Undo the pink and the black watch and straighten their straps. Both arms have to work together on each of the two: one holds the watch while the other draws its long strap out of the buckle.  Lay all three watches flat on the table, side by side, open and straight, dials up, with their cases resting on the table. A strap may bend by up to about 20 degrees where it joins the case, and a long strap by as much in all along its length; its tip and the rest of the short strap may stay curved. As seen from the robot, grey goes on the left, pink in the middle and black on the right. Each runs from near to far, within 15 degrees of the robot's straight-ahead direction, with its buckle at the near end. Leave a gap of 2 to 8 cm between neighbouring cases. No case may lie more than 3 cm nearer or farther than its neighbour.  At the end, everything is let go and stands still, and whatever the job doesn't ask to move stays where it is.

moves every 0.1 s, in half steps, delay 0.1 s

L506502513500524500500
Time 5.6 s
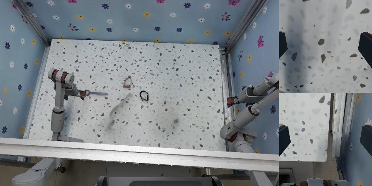C568 R618750337501600502600499500079e605748304 L416777353501600503600499503079e408756290

R506502497 L513506527498548500500
R506502497 L516508536498566502490
R504502500 L519508544500580502490
L517510544500582502486
R504502500 L515512545498580504493
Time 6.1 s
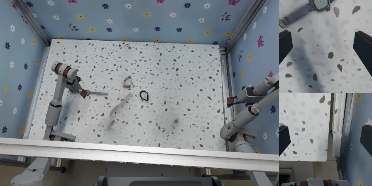C568 R618750337501600501600499500079e605748304 L420779364502600502580499440067e399750296

L515520541498580504500
L514526539500582502500
L514536533498580502500
L511540529498580504500
L509536523500568504500
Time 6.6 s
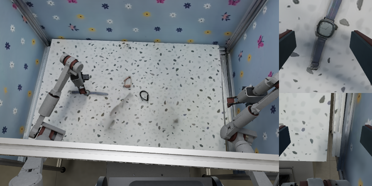C568 R618750337501600501600499500079e605748304 L424787375501600500511500401063e390741302

L506530517500556502500
L505518506500530502500
L502506498
L504502498
L504502500
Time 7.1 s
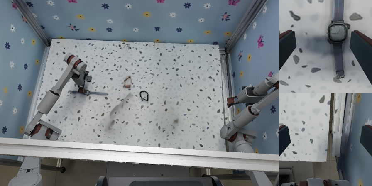C568 R618750337501600501600499500079e605748304 L425791377500600501487501401063e387738302

L504502500
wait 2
L494522479500492500493
L485542457500486500493
L489540471498492500491
L497530492498498500495
L500520500500500500495
Re484498500 L500516498
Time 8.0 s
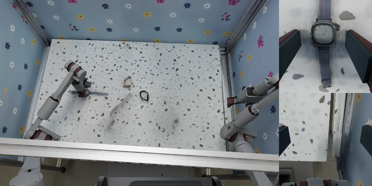C568 R618750337501600501600499500079e604748304 L423799372500600500494500400052e385742298

Re482498500 L500510498500500500492
R496500500 L500504500500500500494
L500500500500500500476
L500500500500500500479
L500500500500500500488
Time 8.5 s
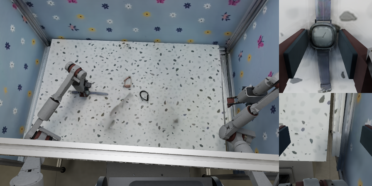C568 R618750337501600501600499500079e603748304 L423800372500600500494500400032e385743297

L502500500500500500493
L500500500500500500493
L500500500500500500493
hold
hold
L500470500
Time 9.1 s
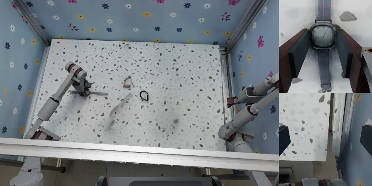C568 R618750337501600501600499500079e603748304 L423800372500600500494500400032e386742298

L500440500
L512416501500486500490
L522402498500470500490
Re482498500 L557420490502462498490
Re478496500 L584442481502454498490
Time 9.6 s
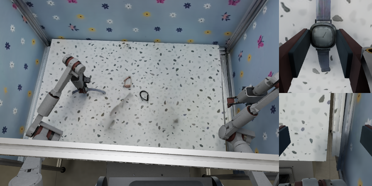C568 R618750337501600501600499500079e602748304 L428780370499600500515500401032e393741303

L598462475502454498490
L604476475502454500490
L608484472500454500490
L609488470500454498490
Re478496500 L609492470500454498490
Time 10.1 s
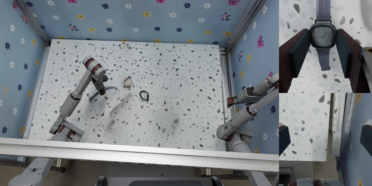C568 R618750337501600501600499500079e600747304 L455773363500600500559500419032e417745305

Re476494501 L607496470500456498490
L607498470500454498490
L607500468500454500490
L607500468500454500490e575496488
L609502468500454498490e563492491
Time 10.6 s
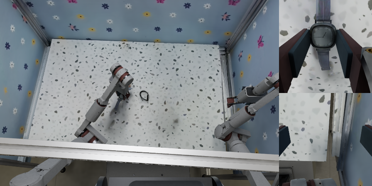C568 R618750337501600501600499500079e597747305 L484773354500600500590500456032e443747301

Re478496500 L603504471500454500490
Re478494500 L605504468500454500490
L607508468500454498490e565486485
L605510468500456498490e526476513
L597520469500478500490
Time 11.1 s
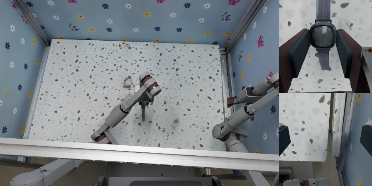C568 R618750337501600501600499500079e595746305 L513776346501600500600499502032e459744298

L594526474
L574552478e500480520
Re482496500 L551576486e498498504
Re482496500 L521578494
L504572496
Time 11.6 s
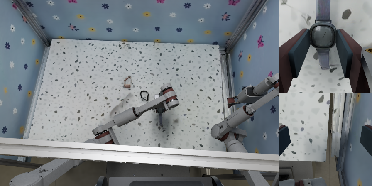C568 R618750337501600501600499500079e594746305 L531790341501600500600499502032e460742301

L498554498
L498538498
L500526500
L498518500
L500510500500500502514
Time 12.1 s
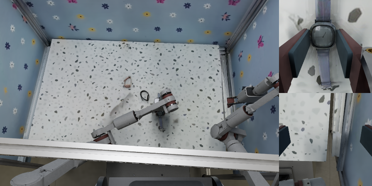C568 R618750337501600501600499500079e593746305 L531800341501600500600499503032e459744299

L500504498500500502513
L500496500500500500516e495494509
Re488496499 L500488500500500500508e495492511
Re486496500 L498462502500500500507
L500440502
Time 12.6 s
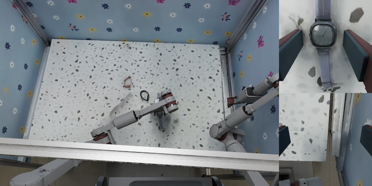C568 R618750337501600501600499500079e592745305 L530798341499600500600501502049e458743301

L495442509500524498500
L487452513500548498500
L469456528500564500500
L456458539500578500500
L445470548500580500505
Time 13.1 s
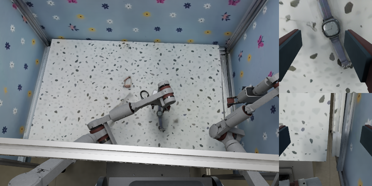C568 R618750337501600501600499500079e590745305 L525784346501600498588499453051e452736310

L441484551500578500505
R468512503492506501488 L439490553500578500505
R437522509482512500488 L437494553500578500500e452478523
R409530514474514503475 L435498551500576500500e460484517
R391534518470516503483 L441500547498578500500
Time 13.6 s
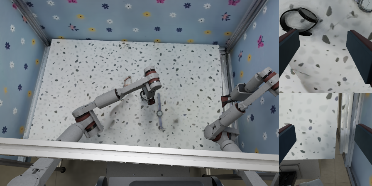C568 R606754339500599489600499490062e582743303 L509782359500600497528497404056e438727319

R385536517470516505474 L439498551498578502500
R385534517471516507484e455476497 L439498551498578502500e469482513
R385534517471518509490e472476505 L437498551500578502500e475492507
R393536518471518507500 L443502547500576500500
R387534518471516509500 L439502549500578502500
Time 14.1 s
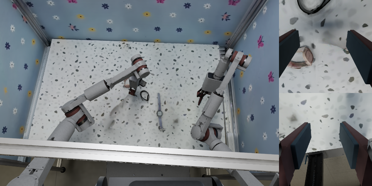C568 R576764344490592462596499471036e568735303 L493781372497600498450496413056e428722323

R385534517471516511500e484464518 L437500551500578504500e475488507
R405528512475514511500e504478520 L446500544500564504500e488502499
R429524512481512510500 L461502530498552500500
R460512506490506505500 L478500517500528500500
R490500501 L492498505e502506498
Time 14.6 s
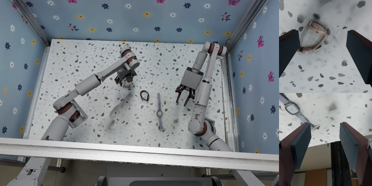C568 R554771347477582447592499460036e564728307 L480782382494600500412495452056e422719325

Le508508497
hold
hold
hold
L497518508500504500468
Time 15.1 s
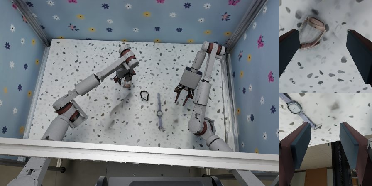C568 R554771348477582448592500460036e564727307 L480781382494600500412495452056e422719325

L496536517500510500468
L494540517500510502479
Re526520503 L494540517500510500500e523526487
Re533524504 L495538509498506500500e522534481
R510504501 L502538496
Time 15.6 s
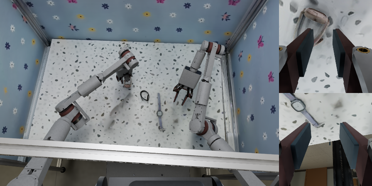C568 R554770348477582448592501460036e566729307 L479791386494600501408495460023e424722323

L500532496
L498530498
Re531520505 L498522500
Re533522504 L498514500e511518489
R506504499 L500506500500516498495e503518490
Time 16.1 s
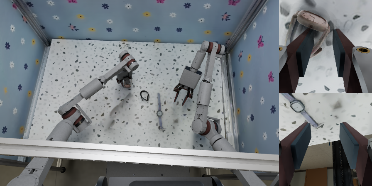C568 R554770348477583448592500460036e569731308 L479798387494600501408495460023e425726321

L502504498500532496495
L498502500502534496490
Re529516505 L498500502500534496493
Re529516505 L498500502500532496492
R506502499 L500500502500530496500e495510494
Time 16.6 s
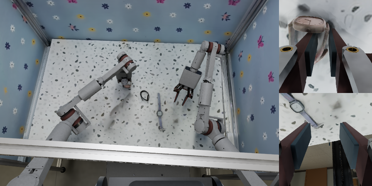C568 R554770348478583448592500460036e572732308 L479799386499600502400499492011e423728320

L500500500500524498490e503512492
L506502497500516496493
L502500500500508498500
Re518508502
Re519508504 L509468491502504500500
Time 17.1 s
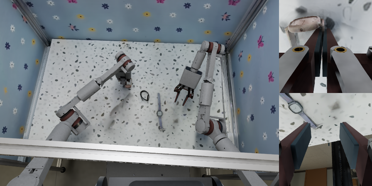C568 R553770348477582448592500460036e573733308 L480798387501600502400501506002e422728320

L516438482502508500499
L540432463504516500499
L560434443506522499499
L575460427508524499499e534532480
Re521508504 L582486421508524499499e545544471
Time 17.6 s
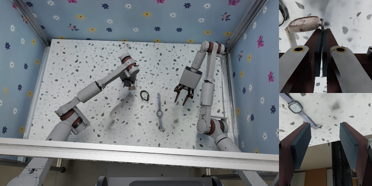C568 R554770348478582448592500460036e575734309 L491783375501600507402500521002e425729319

Re523510504 L587500412504524498499
R504502500 L583502414506524497499
R478502502 L583504414506524497499
R456504505 L583506414506522497499e558540459
R438504505 L571504428504520498499e558540457
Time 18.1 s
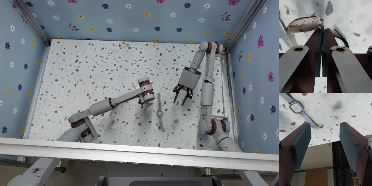C568 R550772348478582448592499460036e576734309 L514783352505599512409499542002e436738313

R426506506e487484507 L563504437502516496499
R434504505e495486509 L533502468502508498499
R450504503 L507502491
R474500501 Le514512484
R494498499 Le512512485
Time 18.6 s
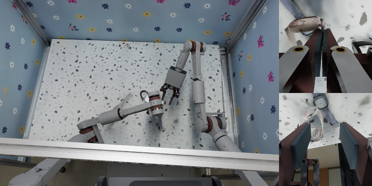C568 R535773349478582448592500461036e571730310 L521784344506599513413499549002e443742307

hold
hold
hold
hold
hold
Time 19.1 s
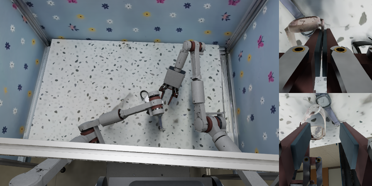C568 R535773349478582448592500460036e571730310 L522784344507599512413500549002e444743306

hold
hold
hold
R492510485479500510486
R483520470458500519486
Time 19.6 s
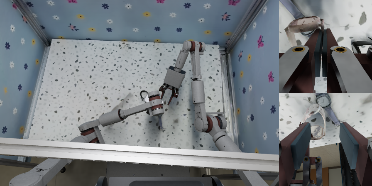C568 R534774348475578442592500461031e573729312 L522784344507599512413500549002e444744305

R487524473464500516488
R492526479473500513500 Le513510487
R494524483487500506500 Le514512482
R496520486
R495518489500500500492
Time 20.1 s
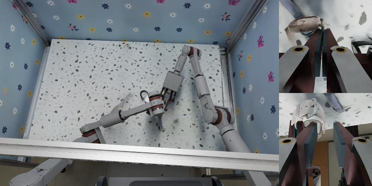C568 R532780343469562428592500460020e580725317 L522784344507599512413500549002e446745304

R497512492500500500492
R500506496500500500482
R500502500500500500487
hold
hold
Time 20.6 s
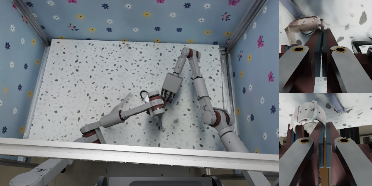C568 R531782341469561428592500460002e578727315 L522784344507599512413500549002e446745304

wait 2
R497498492500504500498 L500500500500506500499
R494500487500508500498 L502500500500514500499
R492502483500508500498 L502500500500516500499e502504496
R490502483500508500498 L500500500500514500499e503506494
R491502487500508500498e502528480 L502500498500508500499
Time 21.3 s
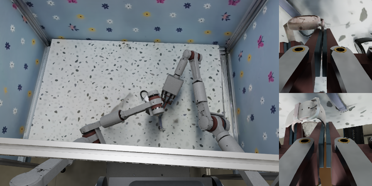C568 R530782339465562430589500455002e576732311 L522784344508599511419500558002e446745304

R493502489500506500498e506526483 L500500500500504500499
R497504488500506500498 L500500500500504500499
R495500490500508500498
R495500492500508500498 L500500500500498500499
R495502494500508500498 L500500500500494500499
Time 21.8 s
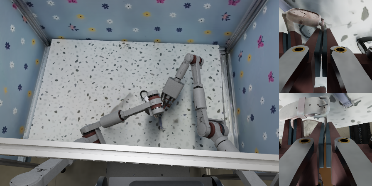C568 R529782336460562433586500449002e576738305 L522784343508599511420500560002e446746303

R495502494498508500498 L500500500500488500499
R497500494498508500498 L498500502500482500499
R500500496500508498498e513518491 L498500502500480500499e516510484
R498500496500508500498e515518490 L498500502500478500499e516510484
R502504496500506500498 L500502498500476498499
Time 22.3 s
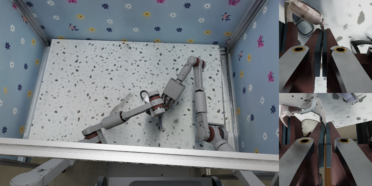C568 R527782335455562436582500442002e576742302 L521784344506599512411499546002e449747301

R500502498500506500498 L498500500500472500499
R498500498500508500498 L496500500500468500499
R500500498500508500498 L498500500500468500499
R500500496500508500498e513516491 L496502498500466500499
R500500498500508500498e515516490 L496500498500462500499e510498497
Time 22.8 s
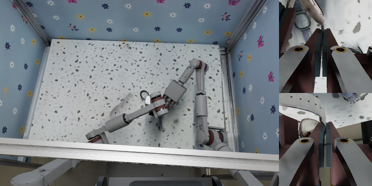C568 R527782334450561439578501437002e576745299 L520784345502599515401499515002e453748297

R504504500500506498498 L496500498498456500499e510496499
R504500502500508500498 L494498501500452500499
R506500501500508500498 L494500499500448500499
R506502501498508500498 L493502495500446500499
R511500505498508500498e522512498 L495500494500440498499e514496496
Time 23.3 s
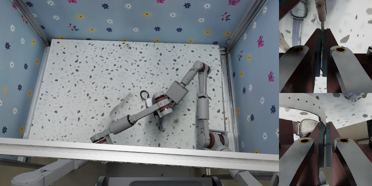C568 R528782335446561442573501432002e579748296 L518784344495599514406500466002e458748295

R513500507500508500498e526512499 L495500494500436498499e511492505
R519504512502506498498 L491498495500434500499
R520500518500508498498 L493500491500428500499
R516500520500508500498 L495500492500426500499e497482525
R515500523500508500498 L495498492500428500499e495480527
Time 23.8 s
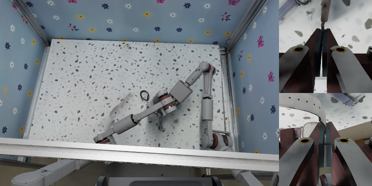C568 R532782338442561446568500427002e583750297 L516785342488599507451500413002e461746295

R511500525500508500498 L495498492500426502499
R507500527500508500498e522496516 L497498490500422500499
R501500528500508500498e522494516 L501498490500420500499
R501500528500506500498 L501500490500420500499e494486519
R495500527500506500498 L503498490500420500499
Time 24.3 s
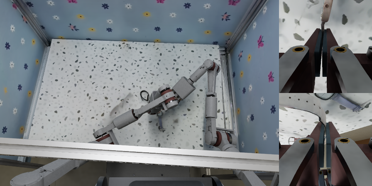C568 R533782345438561451562500422002e587749299 L516784338486599496527500404002e461743299

R489500525500508500498 L503498492500420500499
R494498515 L498500498500456498515
L490500503500494500515
L482500498500502500520e464496522
L471500491500502500511e452500523
